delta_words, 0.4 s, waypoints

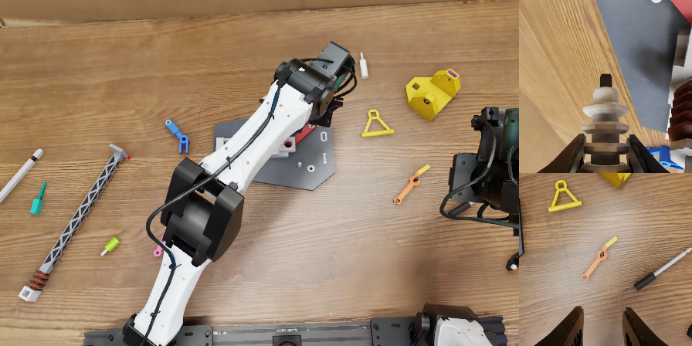R 302 661 226, 4 89 45, 99 1 -10, 27. L 3 784 415, -31 84 43, -19 39 -90, 28. Camera 900, -3 94 33, 100 4 0

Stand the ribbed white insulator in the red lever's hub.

R right 0 tipaway 0 close 1 L right 16 up 18 near 26 tipnear 2 cw 14 tipleft 14 close 28
